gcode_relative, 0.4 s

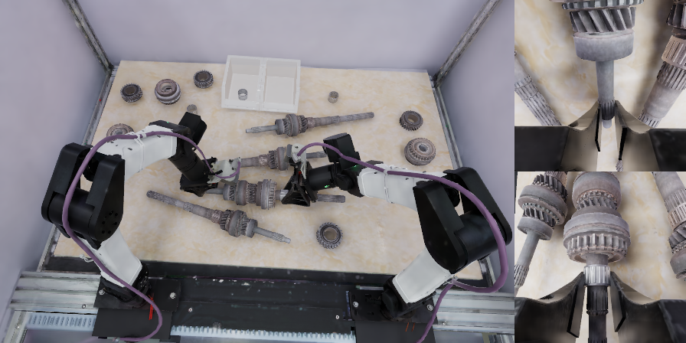R 262 -48 52, -2 88 -48, 97 -10 -23, 31. L 278 184 25, -11 -37 -92, -99 8 8, 17. Camera -81 16 840, 46 2 -89, 4 -100 0

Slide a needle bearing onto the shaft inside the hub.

T1 G91 G1 X-1.8 Y8.6 Z-1.4 A0.2 B0.2 C0.3 S19.9
T2 G91 G1 X0.0 Y0.0 Z0.0 A0.0 B0.0 C0.0 S0.0
